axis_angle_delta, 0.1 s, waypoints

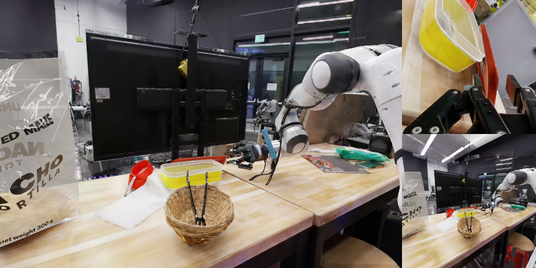R 656 -54 76, 49 86 -17, 64 -22 73, 36. Camera -32 604 345, 79 -58 -18, -59 -81 4

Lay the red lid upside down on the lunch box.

position: 0.6 -0.2 -0.5; rotation: -0.47 0.26 -0.84 0.8; gripper: 0.0
